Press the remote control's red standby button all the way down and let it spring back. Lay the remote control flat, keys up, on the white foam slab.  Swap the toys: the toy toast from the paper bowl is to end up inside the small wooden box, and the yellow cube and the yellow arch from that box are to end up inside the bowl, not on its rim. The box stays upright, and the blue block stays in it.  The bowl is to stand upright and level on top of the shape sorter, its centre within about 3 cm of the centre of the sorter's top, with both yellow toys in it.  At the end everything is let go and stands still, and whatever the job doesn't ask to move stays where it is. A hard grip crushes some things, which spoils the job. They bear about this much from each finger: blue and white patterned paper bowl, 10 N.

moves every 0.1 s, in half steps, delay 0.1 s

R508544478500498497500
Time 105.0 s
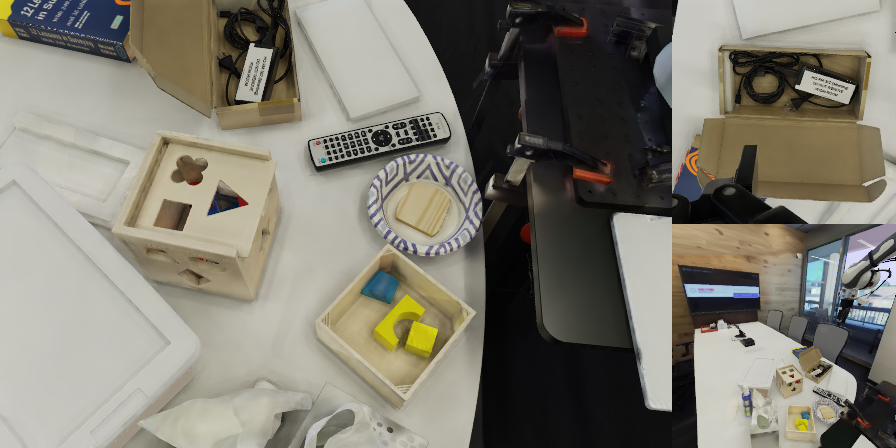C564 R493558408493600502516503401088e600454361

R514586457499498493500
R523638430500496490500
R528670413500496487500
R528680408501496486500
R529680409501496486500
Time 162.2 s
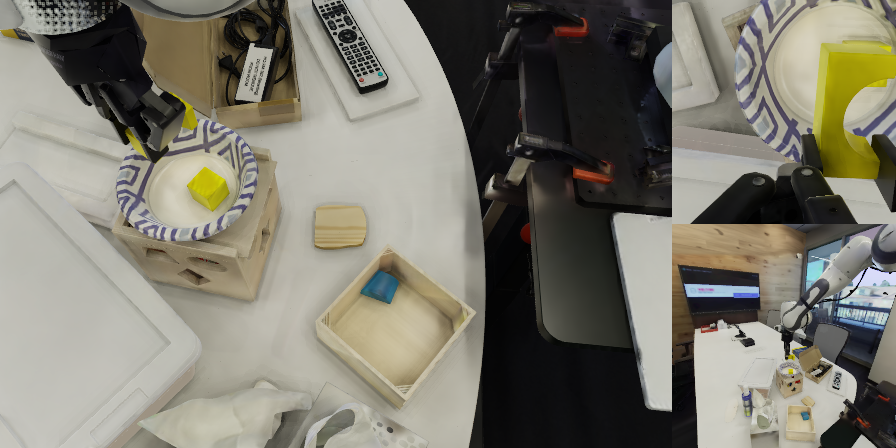C564 R453610325499600500582501442032e549476346

R492556499
R487526500
R486506501
R487500503
R490502503
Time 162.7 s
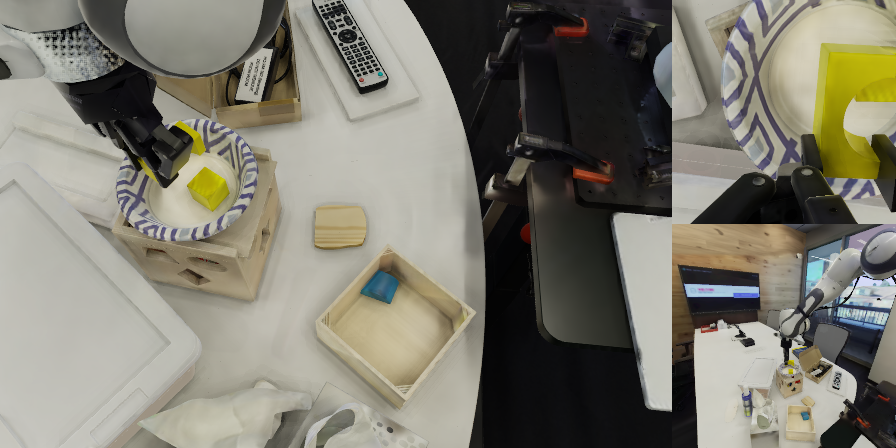C564 R453618325500600500582500443032e544481345

R494504505
R494506505
R494506505
R495506504
R495504504
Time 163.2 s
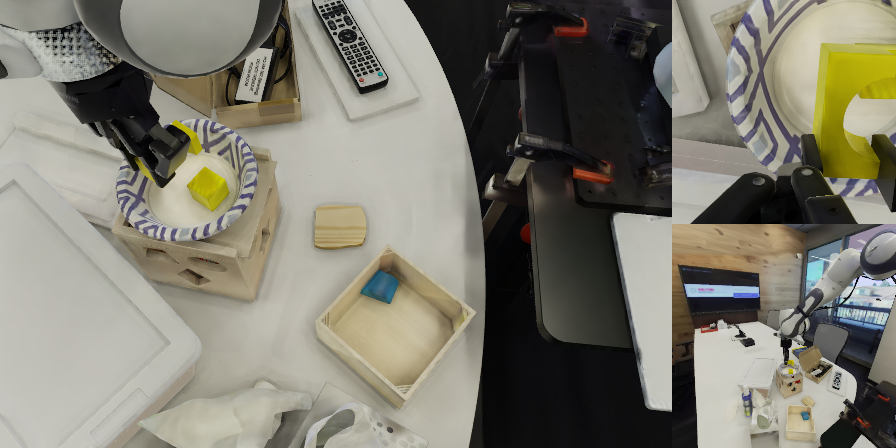C564 R452618325500600500583500444032e544482345

R497502503
hold
hold
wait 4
R503536500500496500490
R503572503500494500490
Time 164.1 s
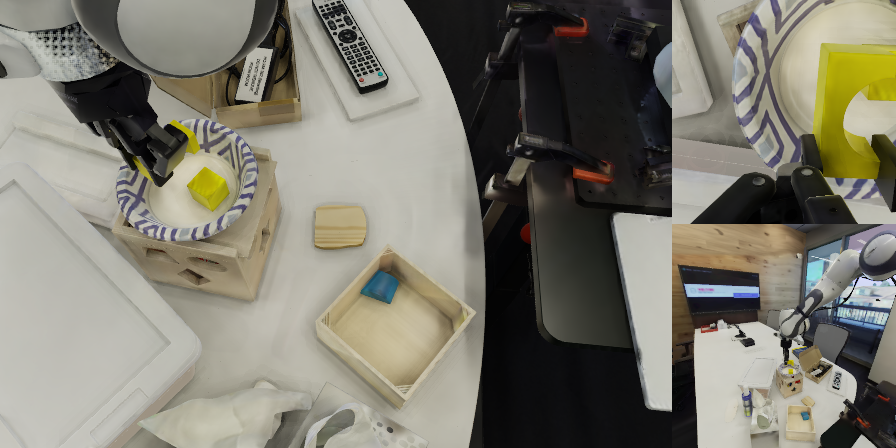C564 R452619325500600500583500444032e543483345

R503580503
R503572503
R497546503
R494524502
R493506503
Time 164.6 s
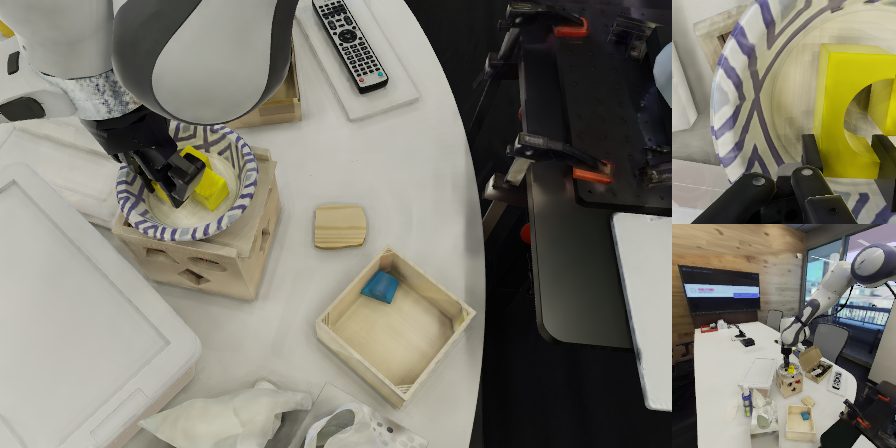C564 R453631325500600499584499445032e539488345

R495496504
R495494504501498502514
R498496504501498502509
R501496504503498500509
R501496504
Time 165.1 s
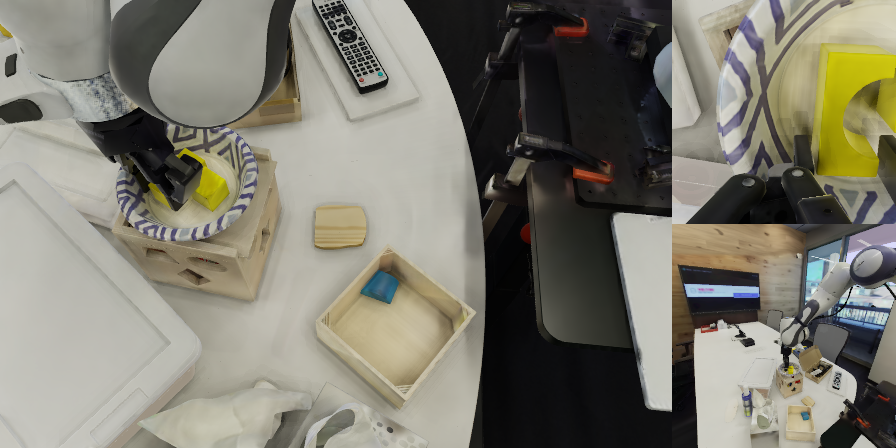C564 R452631325500600499584500446040e538489345

R503450503
R503404503
R514366504502506499500
R531346506500510497500
R566370508500526497500
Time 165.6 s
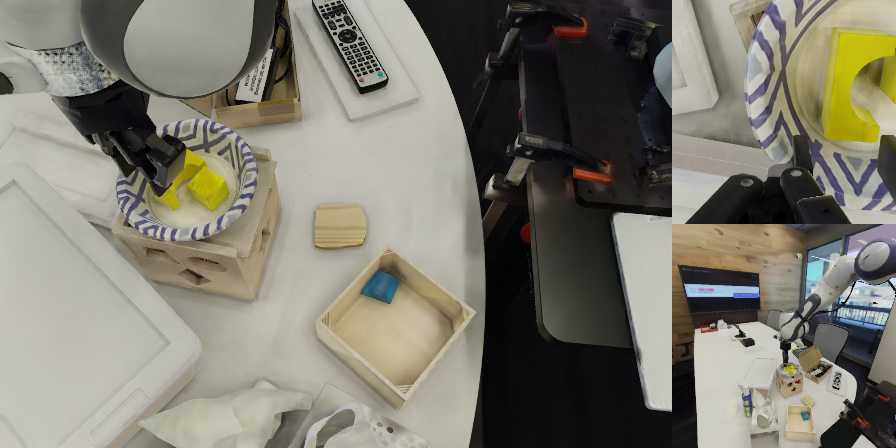C564 R449621326498600500584502446041e542484346

R601404511499542496500
R652456516498568494539
R690492521498590494539
R709526526497604497536
R718546527497610500526
